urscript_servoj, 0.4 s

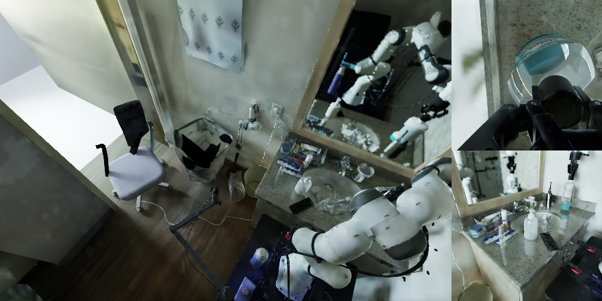R joints -20 5 -19 -101 2 106 -42, 462 -365 268, -1 1 -100, -2 100 1, 40. Camera -342 254 1229, 51 31 -80, 52 -86 0
servoj([-0.3560, 0.0912, -0.3260, -1.7702, 0.0273, 1.8567, -0.7332])
rq_move(138)

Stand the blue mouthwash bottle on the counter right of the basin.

servoj([-0.3559, 0.0965, -0.3257, -1.8302, 0.0307, 1.9344, -0.7354])
rq_move(53)
